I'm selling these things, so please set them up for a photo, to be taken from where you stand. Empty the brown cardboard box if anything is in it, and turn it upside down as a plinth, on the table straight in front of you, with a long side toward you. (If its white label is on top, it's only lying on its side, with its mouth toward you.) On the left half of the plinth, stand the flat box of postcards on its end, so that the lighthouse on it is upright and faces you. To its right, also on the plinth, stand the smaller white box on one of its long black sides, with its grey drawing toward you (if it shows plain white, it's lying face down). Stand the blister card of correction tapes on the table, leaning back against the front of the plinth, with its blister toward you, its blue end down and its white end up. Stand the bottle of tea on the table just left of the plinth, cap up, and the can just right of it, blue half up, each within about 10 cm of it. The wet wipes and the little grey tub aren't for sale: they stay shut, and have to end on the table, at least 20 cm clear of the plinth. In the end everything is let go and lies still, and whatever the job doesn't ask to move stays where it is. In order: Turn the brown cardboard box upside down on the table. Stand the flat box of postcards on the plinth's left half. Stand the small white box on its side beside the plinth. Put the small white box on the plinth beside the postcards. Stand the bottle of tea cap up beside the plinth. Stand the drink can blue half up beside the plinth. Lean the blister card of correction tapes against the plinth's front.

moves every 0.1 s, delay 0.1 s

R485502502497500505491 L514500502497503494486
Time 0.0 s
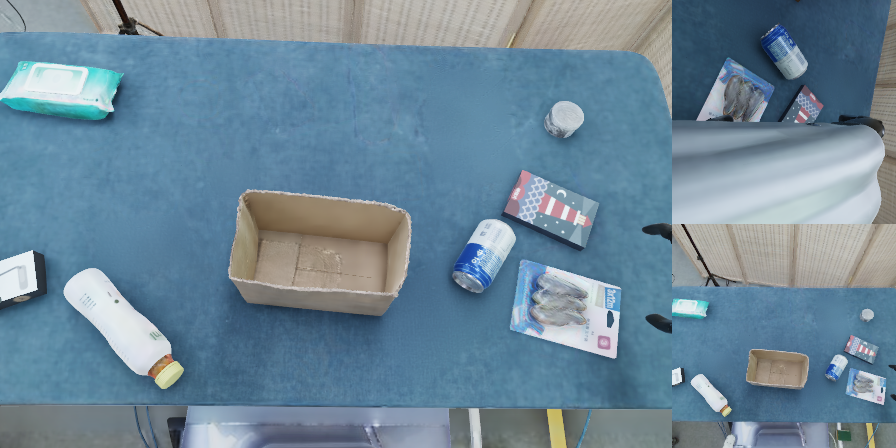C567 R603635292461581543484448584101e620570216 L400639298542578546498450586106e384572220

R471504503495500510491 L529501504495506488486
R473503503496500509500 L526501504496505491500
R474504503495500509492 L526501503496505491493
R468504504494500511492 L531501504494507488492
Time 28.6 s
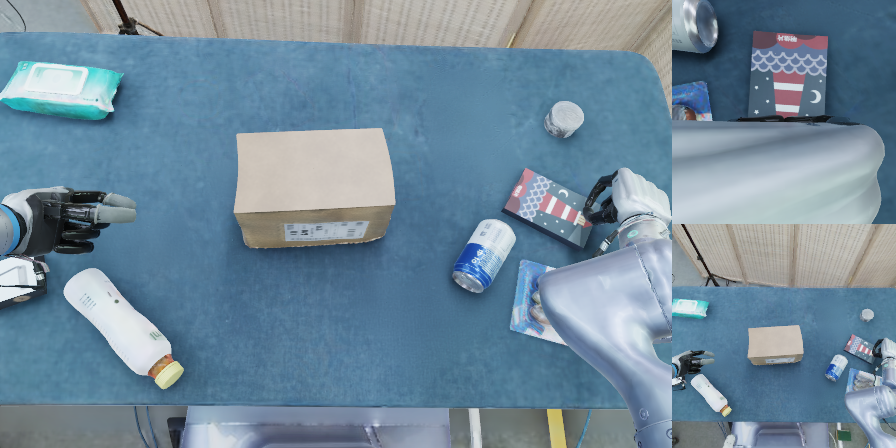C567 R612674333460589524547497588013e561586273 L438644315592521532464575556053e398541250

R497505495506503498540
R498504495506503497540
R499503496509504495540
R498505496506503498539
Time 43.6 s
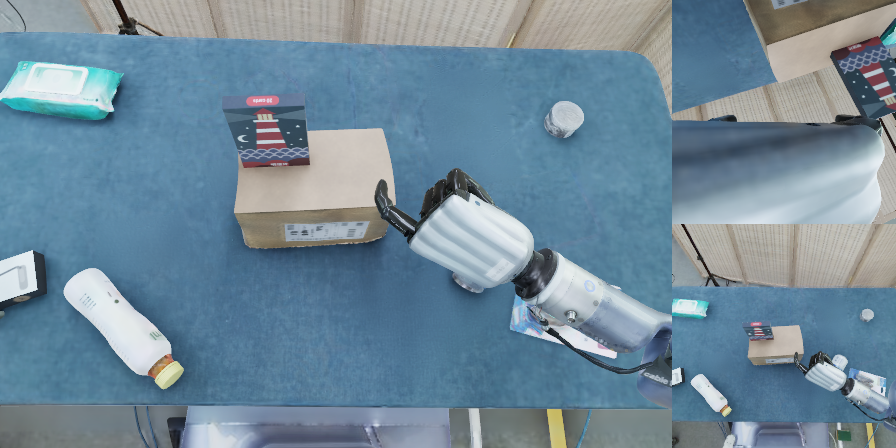C567 R531620312479560577405467499096e580569272 L376683300554582520464501593087e397603203

L504505502501500500460
L502501501500500500460
L500500500500500500460
L500500500500500500460
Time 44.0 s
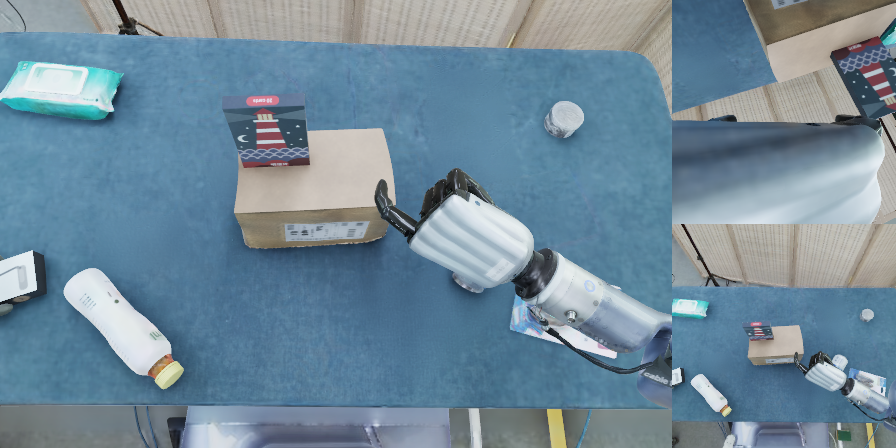C567 R531620312479560577405467499096e580569272 L377684301554582521464501593067e399604203

L500500500500500500460
L500499501500500500460
L500488500
L500477500
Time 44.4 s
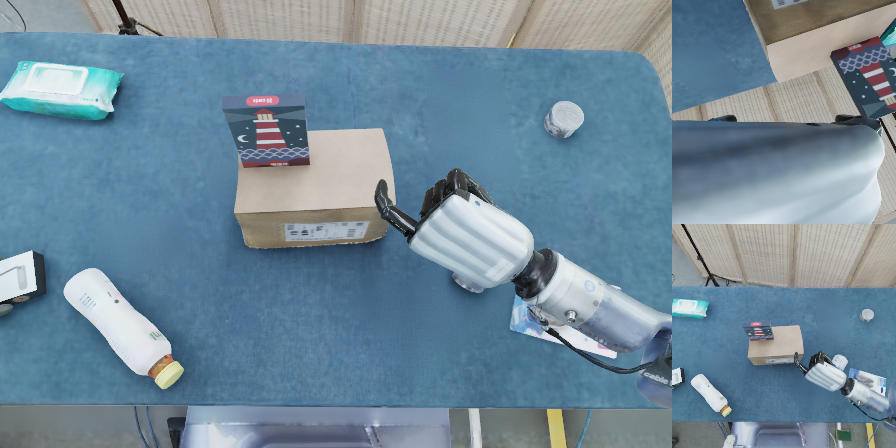C567 R531620312479560577405468499096e580569272 L378683301554582520464501593067e398603202

L499472500
L497473498
L498484498
L498495499
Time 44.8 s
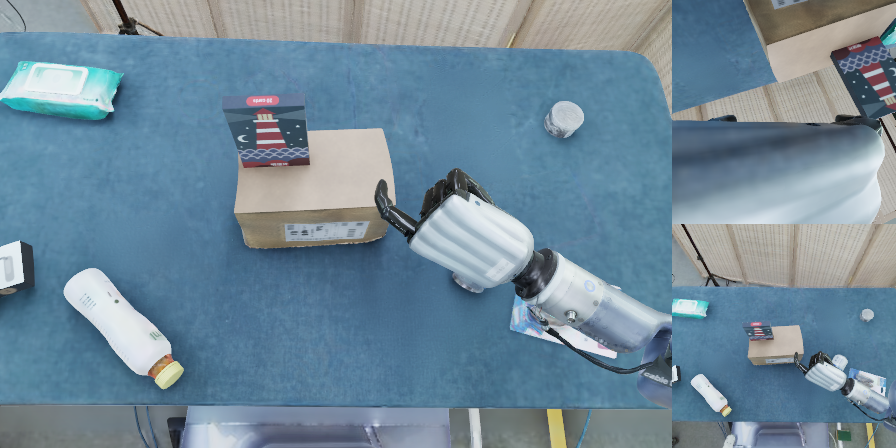C567 R531620312479560577405468499096e580569272 L377673301554582521464500593067e396599199

hold
hold
hold
L514486499502506506490
L527473498503511512490
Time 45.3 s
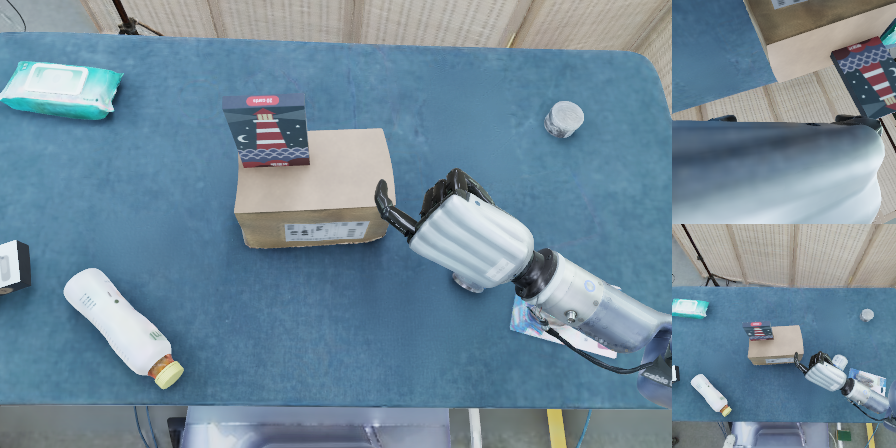C567 R531620312479560577405468499096e580569272 L378672300552583520465500594067e396598197

L533466499505512513490
L531467497504511513490
L531468496503511513490
L532467497504512514490
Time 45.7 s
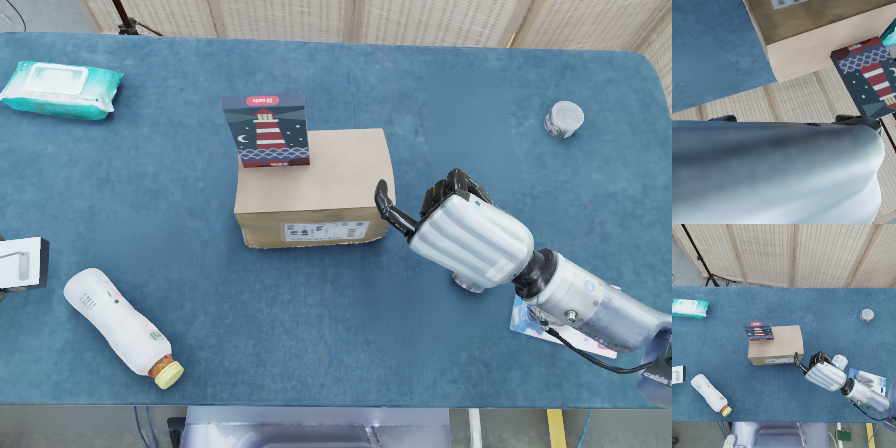C567 R531620312479560577405468499096e580569272 L392659300539590516483489598067e400598189

L531470496504512514490
L530474496504512514490
L530481496505511514490
L531485496506511513490e517508487
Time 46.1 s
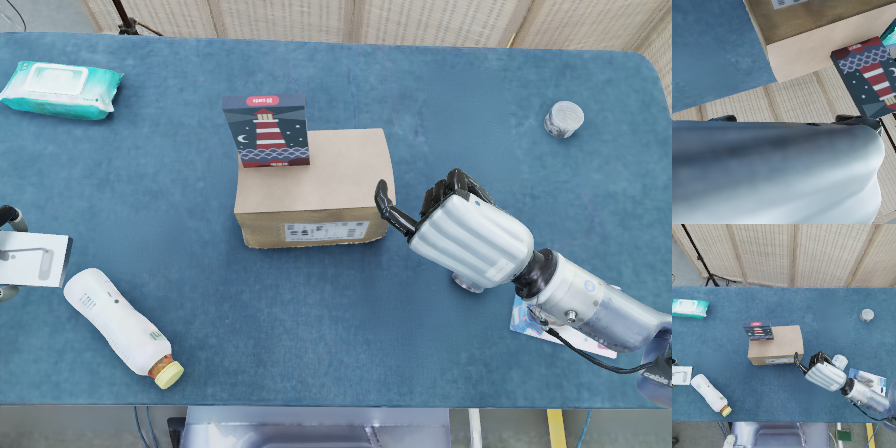C567 R531620312479560577405468499096e580569272 L406646299520596518507481598067e404597182

L532491495507511512490
L534494496508510510490
L533498495508510512490
L533498496508510512490
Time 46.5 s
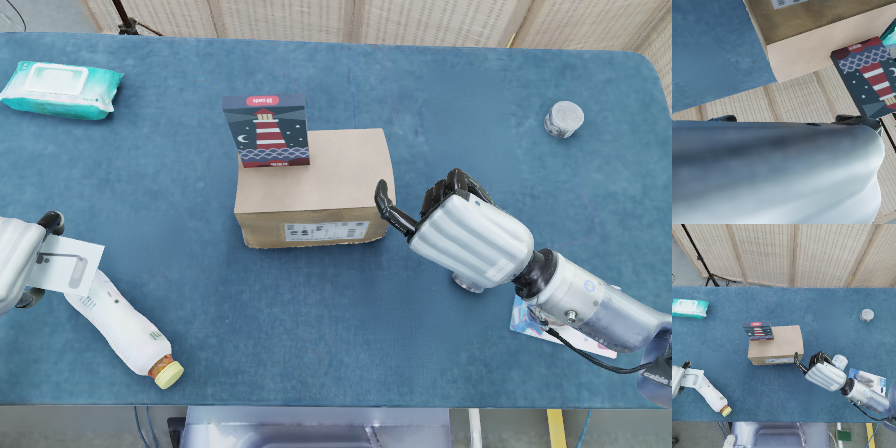C567 R531620312479560577405468499096e580569272 L419643297504597526527474593067e411600177

L533499496508510512490
L533498496508511512490
L533499495508511511490e503499497
L532500495508510511490
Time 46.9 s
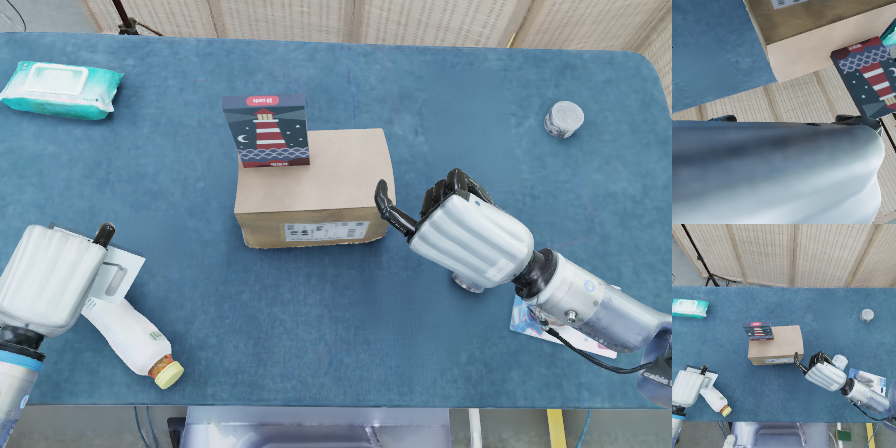C567 R531620312479560577405468499096e580569272 L432642296488592538547471583067e416602175

L534502495507510510490
L532502496508511512490
L532506496507511512490e494503507
L533509497507511513490
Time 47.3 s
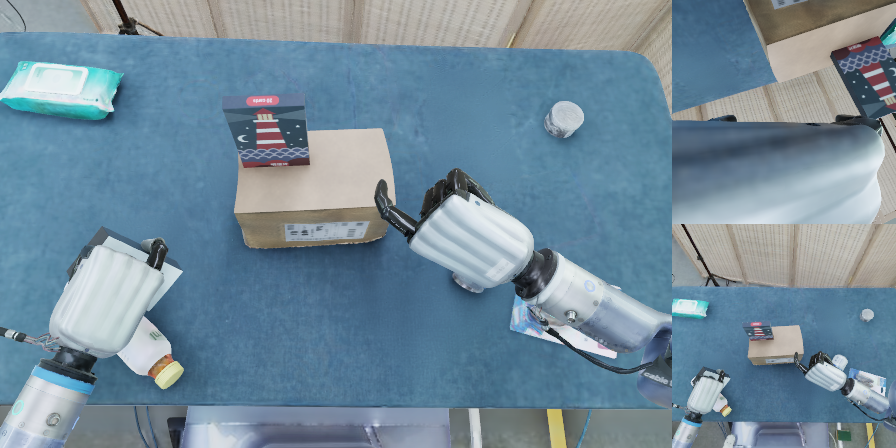C567 R531620312479560577405468499096e580569272 L443643294480585549562472574067e417603175

L534514498506512512490
L533516499506512513490
L533518499506512512490
L533519500506512512490
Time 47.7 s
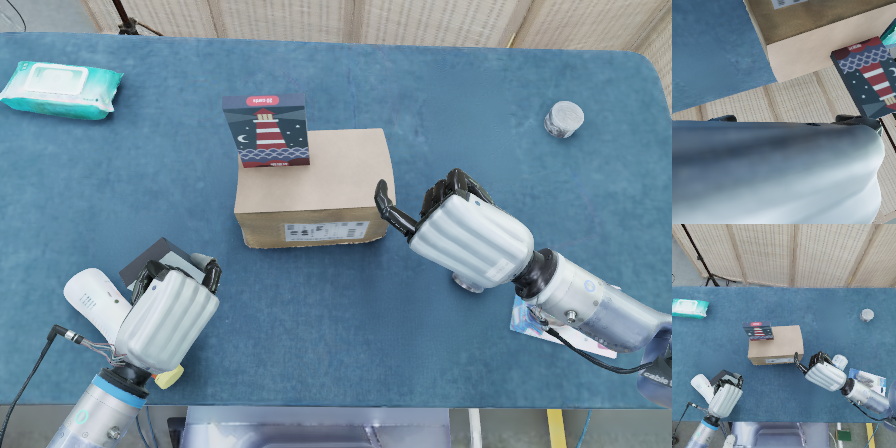C567 R531620312479560577405468499096e580569272 L456649293473575560578480560067e415606180

L521511500503508507490
L521511500503508507490
L526515500505510511490
L520513499503507507490
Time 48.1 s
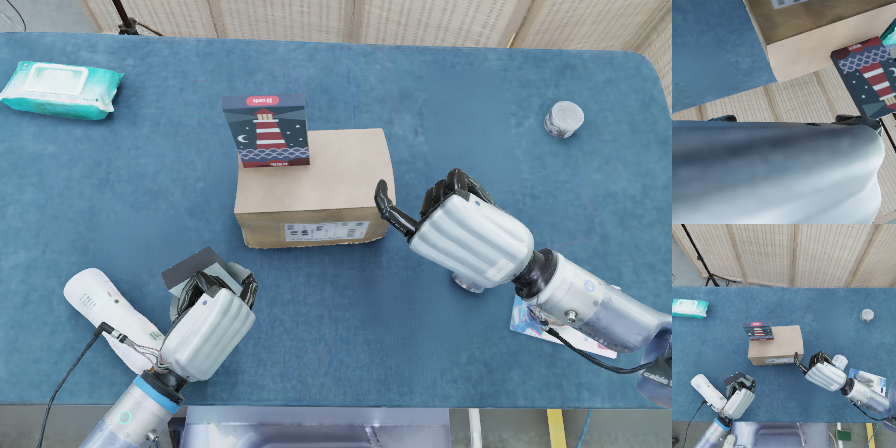C567 R531620312479560577405468499096e580569272 L467657293470566569588491546067e413610187

L519512500503506506490
L521516500504507509490e497508521
L517514499502506506490e494505519
L511514500500504502490
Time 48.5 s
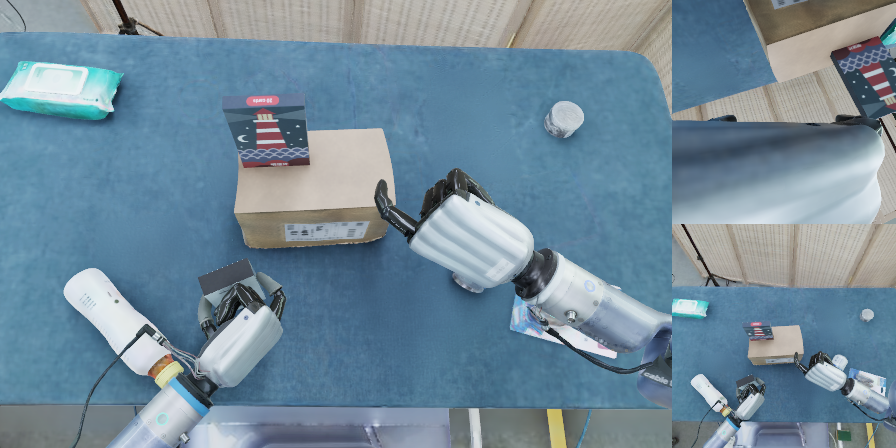C567 R531620312479560577405468499096e580569272 L474662293470560574592498538067e413614194

L508515500502503502490
L508516500501503502490
L506507500e496502513
L503505500e495501513
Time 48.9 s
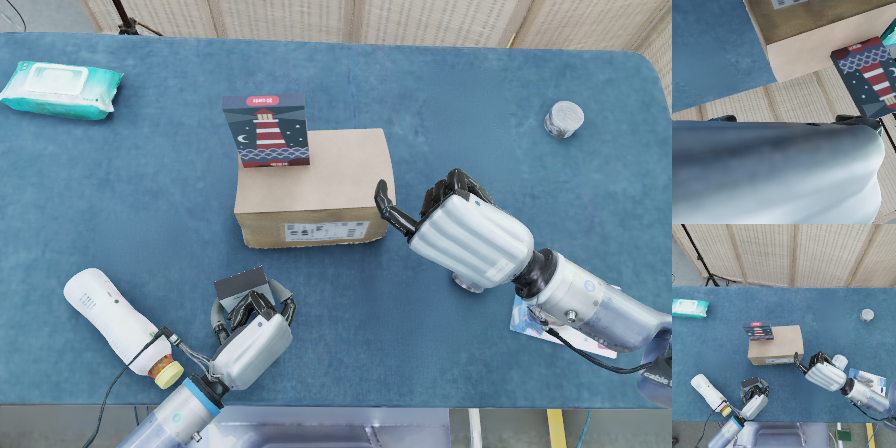C567 R531620312479560577405468499096e580569272 L476667293471557576594501535067e413615198

L501509499
L500510500
L502506500
L502504500e497501512
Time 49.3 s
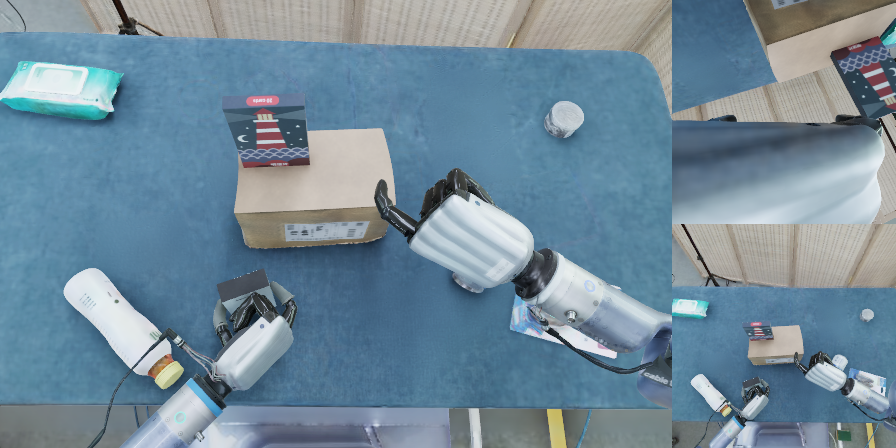C567 R531620312479560577405468499096e580569272 L476670293471558576594500535067e412616202

L501505500e496500513
L501507500
L500506500
L501502500
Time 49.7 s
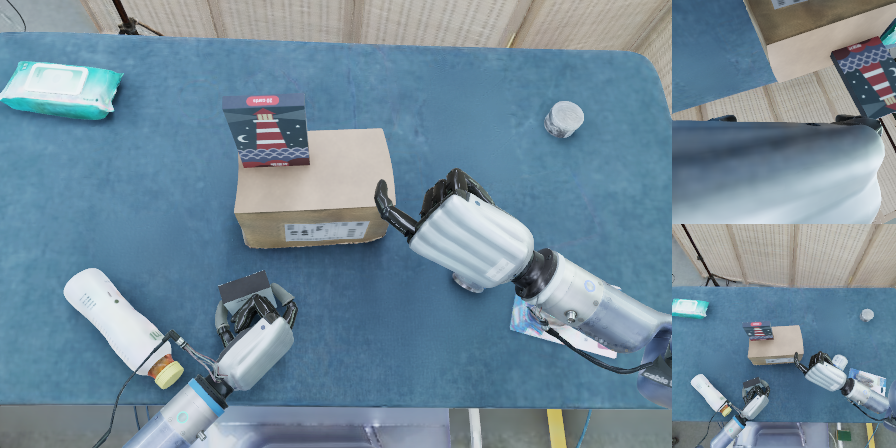C567 R531620312479560577405468499096e580569272 L476673293471558576594500535067e412617204

hold
L501500500501500500533
L501500500501500500533
L501500500500500500521
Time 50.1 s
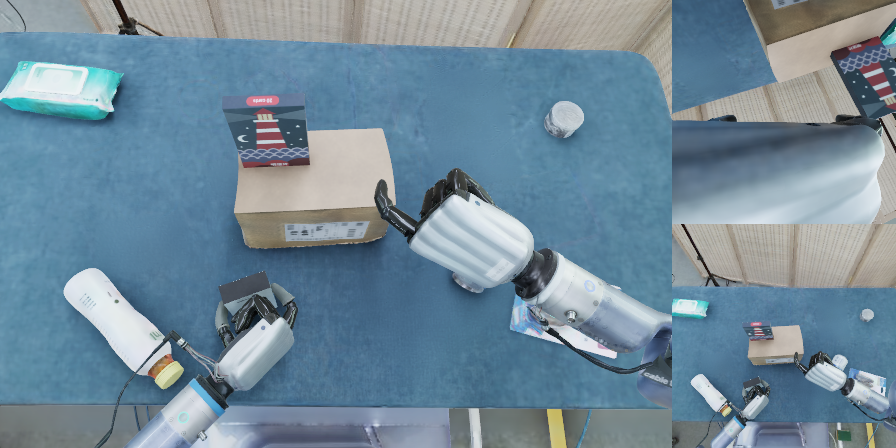C567 R531620312479560577405468499096e580569272 L476673293471558576594499535086e412617205

L500501499500500501506
hold
Le498499503
Le498499504
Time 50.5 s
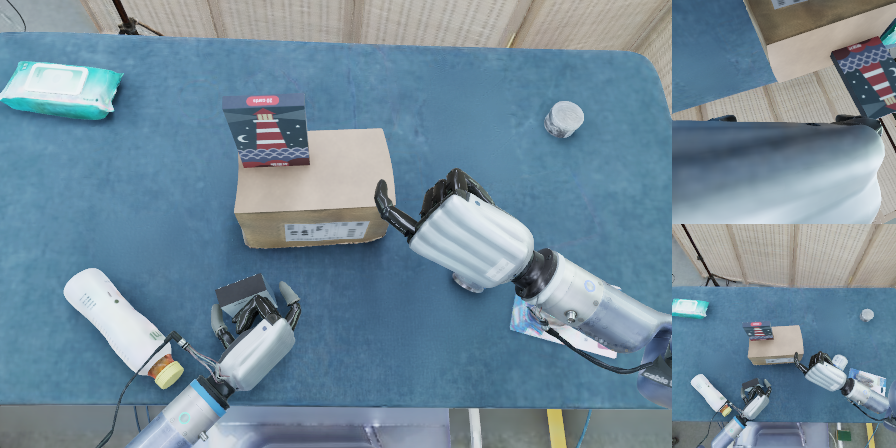C567 R531620312479560577405468499096e580569272 L476673293471557577594500535088e412617205

hold
hold
hold
hold
hold
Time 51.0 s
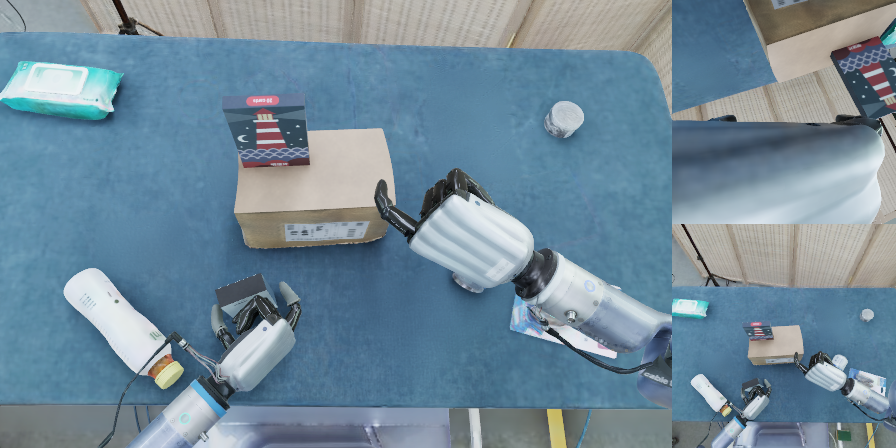C567 R531620312479560577405468499096e580569272 L476673293471558576593500535089e412617205

hold
hold
R495504494493500504500 L502492493
R489508488486500508500 L504484485500500499500
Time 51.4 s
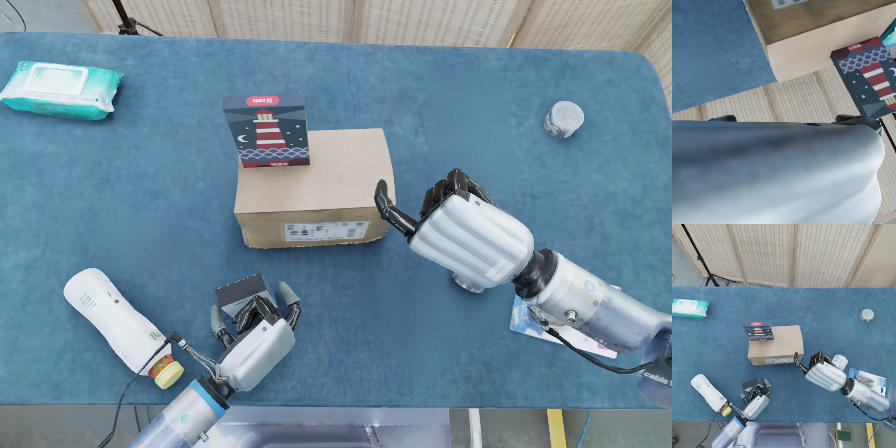C567 R531620311477562575406466500096e581570272 L476672292471557577594501535089e411616204

R487510486483501510495 L502480481499499497500
R487510486483501510495e513503494 L497480481498498497500
R487510486484501510494e516504493 L491478482498497495500
R488510486484502510495 L487476483498497494500
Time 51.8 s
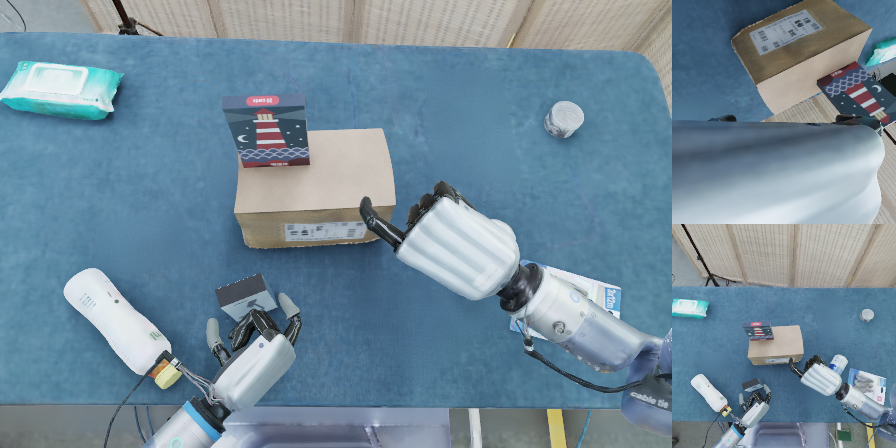C567 R525624305468575559412454511094e582571271 L476663285472560575593496537089e408611196

R488509486484502510495 L482475484498496493500
R488510486484501510500 L480474485497495492500
R492506492490501506500e507505496 L486484491498497495500
R493507492490501506496e509505495 L484484493498497494500
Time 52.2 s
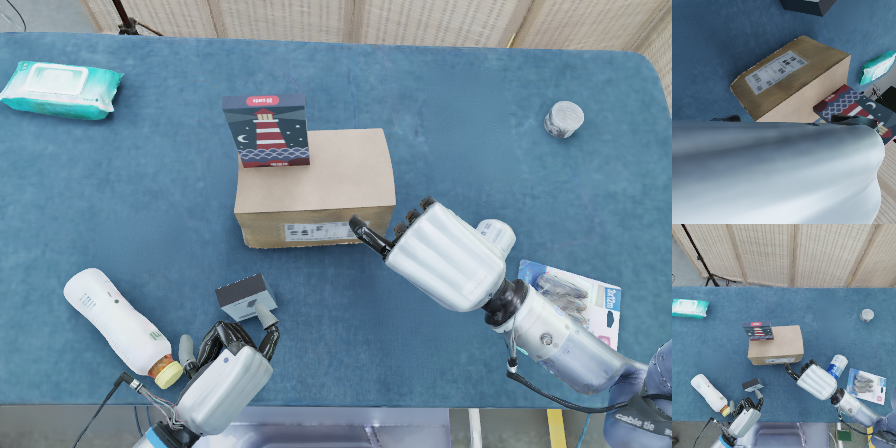C567 R521627301460580544418447522089e584574270 L470654280474564573590489541089e404604190

R492508490487501508500 L478480491497495491500
R493507492490501506500 L482482494499496493500
R493508491489501506500 L480487499498496493500e489485501
R492511489485501509500 L474486503497495490500
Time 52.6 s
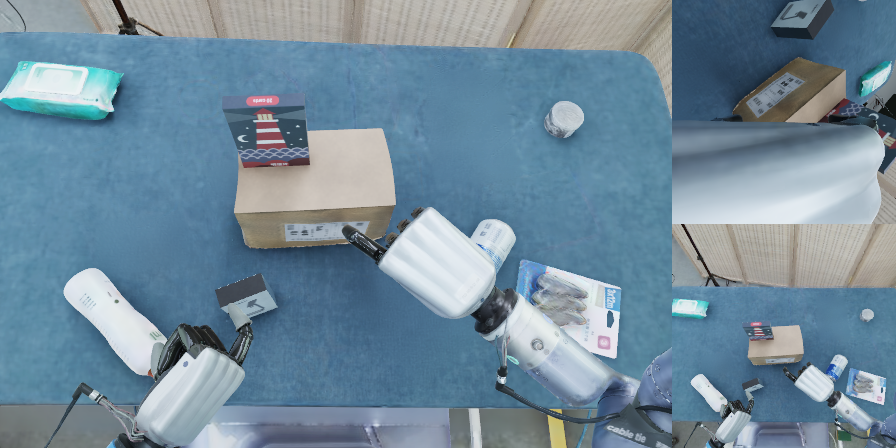C567 R518630297452582533424443531084e585576269 L463648277478569569587482546089e399597188

R491514487484501510493 L470486509497495488500
R492514488484501510493 L469490514497495489500
R493514489484501509495 L468494519498495490500
R494513490485502508500 L469497521498495490500
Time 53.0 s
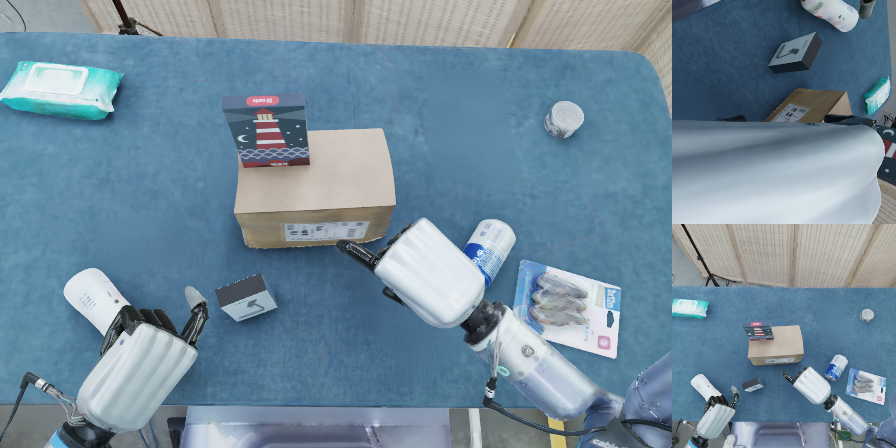C567 R515635293441579514433442546077e585581268 L451643281485576564579470554089e394591191

R496509493490501506500 L479499516499496493500
R496509493491501506500 L481500517499496494500
R495511492488501507500 L477502521497496491500
R495510492489501506500 L478500519498497493500
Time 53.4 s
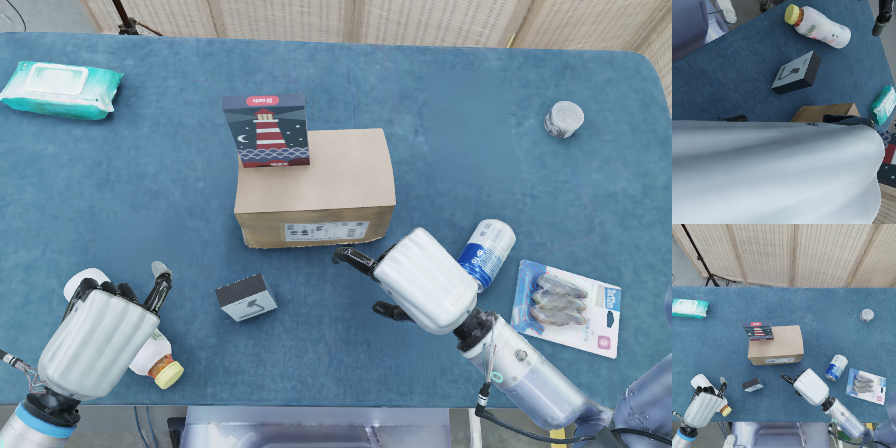C567 R513640289432573500440445558075e586585266 L440644290493580560570461560089e392590196

R495510492489501506493 L489499509
R493513490485501509493 L498499502
R493515489484501510495
R493515489484501509500
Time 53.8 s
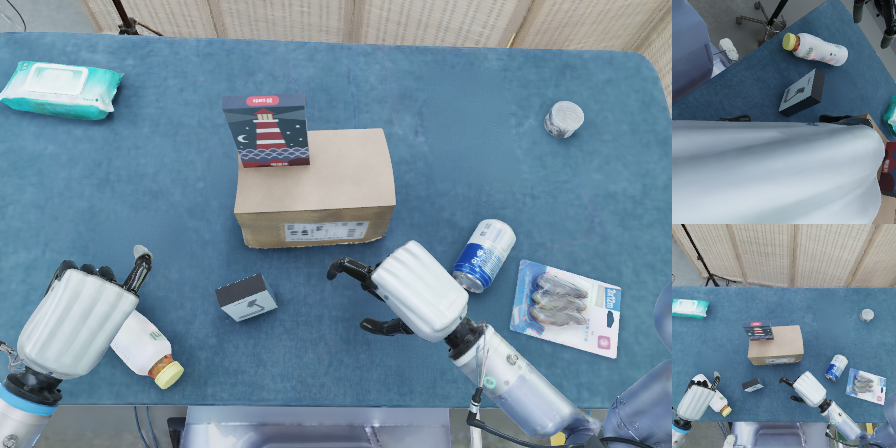C567 R511644285425565489446449568067e585588265 L437644292493580559568460561089e391589198

R493516493484501509500
R492517497484501509500e501511493
R492519504484502509500
R492520509483502509500
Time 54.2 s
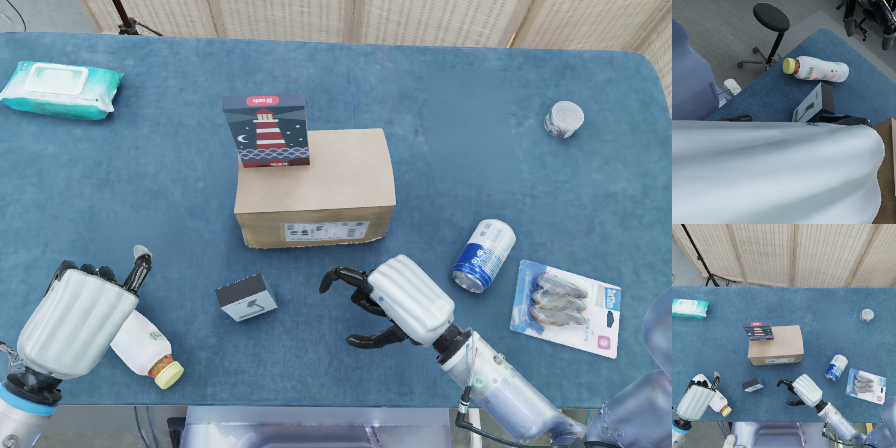C567 R507651284415546475455462581065e585594263 L437644292493580559568460561089e391589198

R491522515484501508500
R490523519485501508500
R489524521485501508500
R489524521484501508500
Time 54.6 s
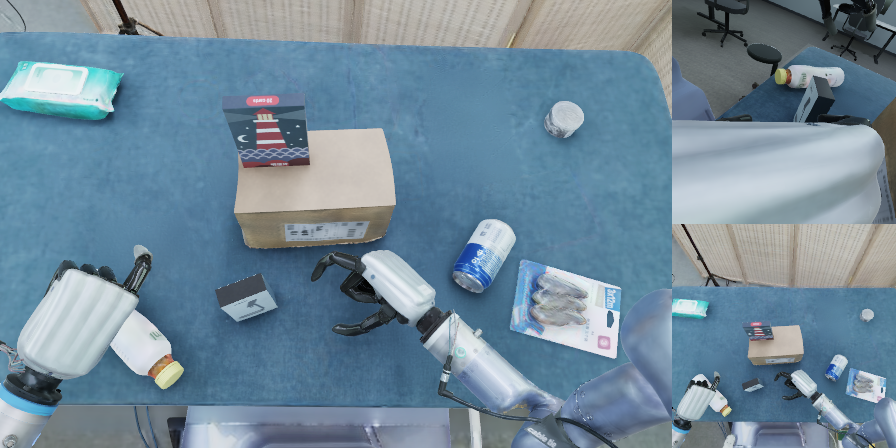C567 R503660291409527468461477589065e581598262 L437644292493580559568460561089e391589198

R489524521484501508500
R490524520485501508500
R493515511492500504500
R490512507494500502500
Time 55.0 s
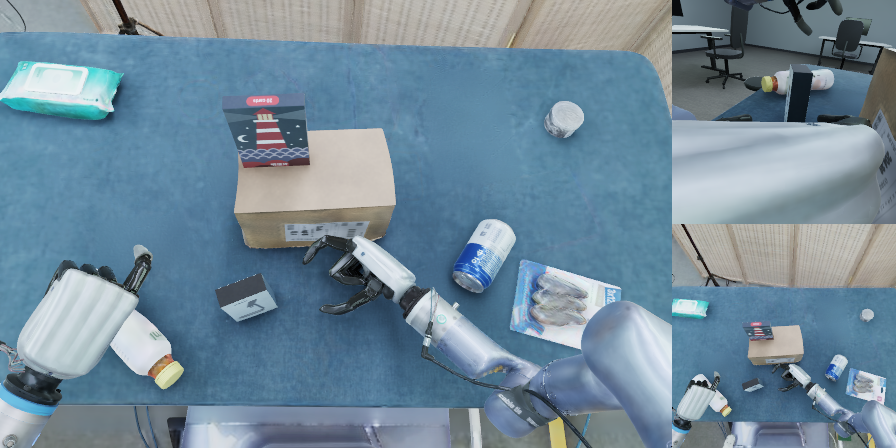C567 R500669298407510465465492593064e575603261 L437644292493580559568460561089e391589198

R487512508491500504500
R488513506493500504500
R489509501497500502500
R488506497
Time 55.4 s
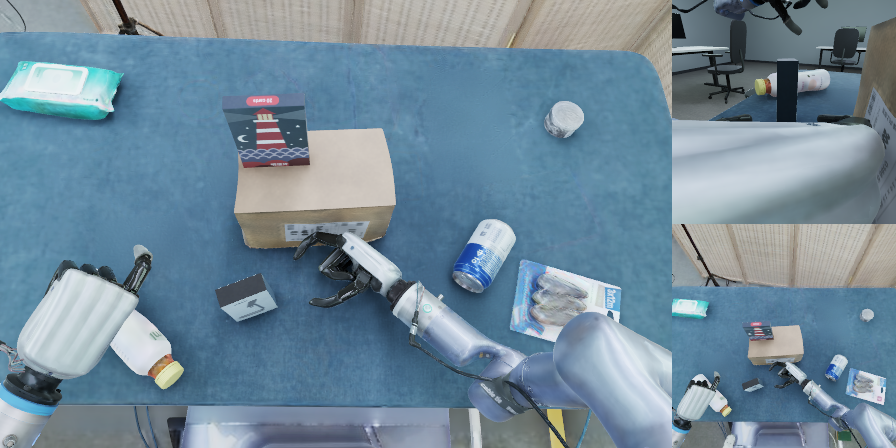C567 R496673301406502465465499594064e571606260 L437644292493580559568460561089e391589198

R489504497
R491503498499500501500
R492503498
R492503499
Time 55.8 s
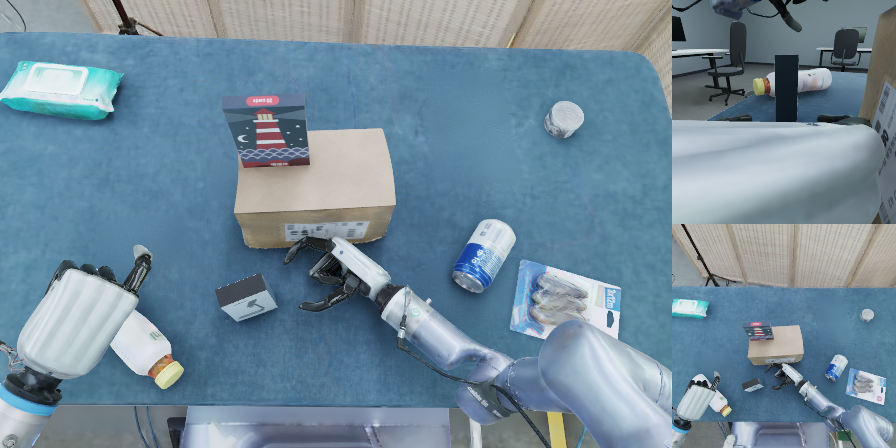C567 R492674300406501465465500594064e568609258 L437644292493580559568460561089e391589198

R492503499
R493503498499500501500e500504496
R495501498e503502497
hold
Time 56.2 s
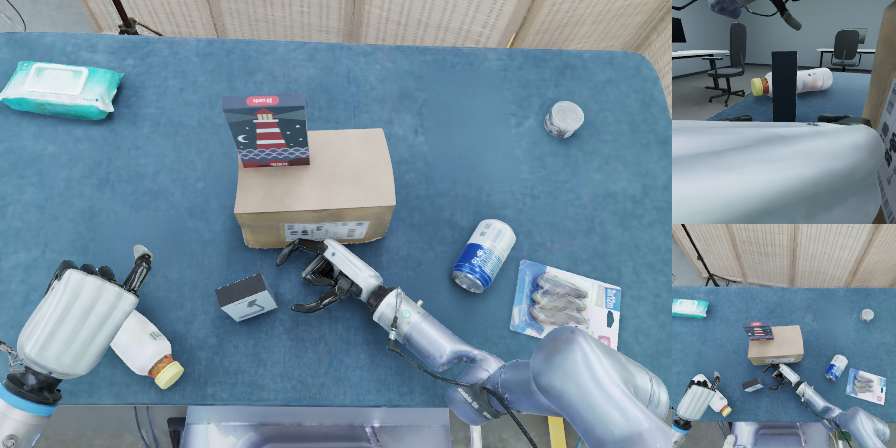C567 R490675299406500465465500594064e567610257 L437644292493580559568460561089e391589198

hold
hold
hold
R498499499500499496500
R497498498502498493500
